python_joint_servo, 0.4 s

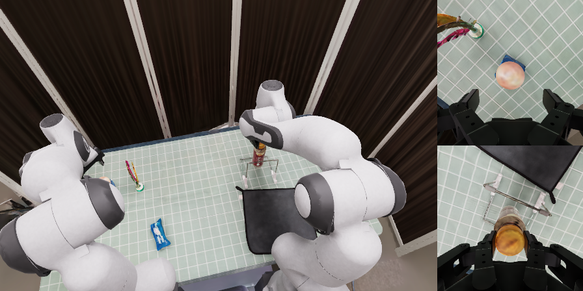R joints -57 6 62 -125 -7 127 116, 537 -217 223, 0 -1 -100, -47 89 -1, 36. L joints 20 3 7 -129 0 132 110, 470 488 197, 0 0 -100, -79 61 0, 85. Camera -109 8 1160, 57 -4 -82, -8 -100 -1
right.servo_j([-1.001, 0.103, 1.079, -2.184, -0.125, 2.223, 2.027])
right.gripper.move(0.036)
left.servo_j([0.347, 0.048, 0.124, -2.251, -0.007, 2.295, 1.912])
left.gripper.move(0.085)

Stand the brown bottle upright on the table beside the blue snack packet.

right.servo_j([-0.994, 0.117, 1.079, -2.178, -0.133, 2.230, 2.037])
right.gripper.move(0.000)
